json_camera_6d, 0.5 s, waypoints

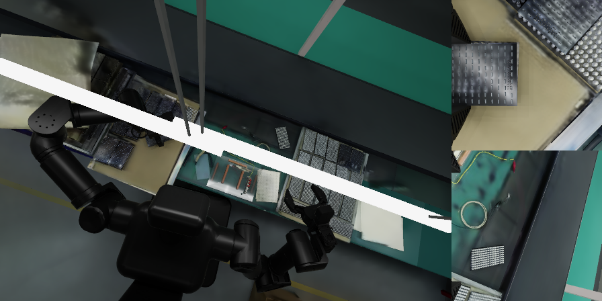R 311 149 918, -18 -67 72, 98 -15 10, 108. L -353 -71 1127, -10 20 97, 37 92 -15, 68. Camera 1177, 11 -20 -97
{"right": {"position": [0.311, 0.149, 0.918], "rotation": [-0.039, -0.725, -0.688, 0.983, -0.151, 0.104], "gripper": 0.108}, "left": {"position": [-0.353, -0.071, 1.127], "rotation": [0.925, -0.340, 0.169, 0.365, 0.919, -0.149], "gripper": 0.068}}

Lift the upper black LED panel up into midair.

{"right": {"position": [0.311, 0.149, 0.918], "rotation": [-0.039, -0.725, -0.688, 0.983, -0.151, 0.104], "gripper": 0.108}, "left": {"position": [-0.352, -0.076, 1.105], "rotation": [0.925, -0.340, 0.170, 0.365, 0.920, -0.145], "gripper": 0.052}}
